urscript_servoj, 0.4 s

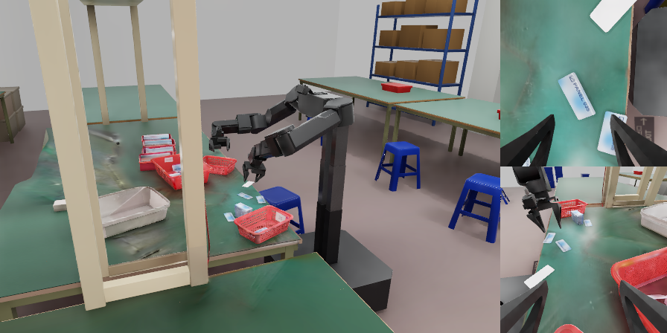R joints -39 47 28 -58 -20 87 -18, 450 -281 166, 15 96 -25, 99 -15 1, 75. L joints 79 -25 -112 104 58 -1 -53, 380 21 86, 20 -24 -95, -98 3 -21, 58. Camera 982 1690 807, -32 -88 -34, -94 34 0
servoj([-0.6882, 0.8166, 0.4824, -1.0177, -0.3500, 1.5212, -0.3109]) # right
rq_move(63) # right
servoj([1.3721, -0.4317, -1.9620, 1.8179, 1.0160, -0.0250, -0.9174]) # left
rq_move(108) # left

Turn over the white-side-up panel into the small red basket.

rq_move(61) # right
servoj([1.3910, -0.2358, -1.9511, 1.6515, 1.0395, -0.2750, -0.9543]) # left
rq_move(105) # left
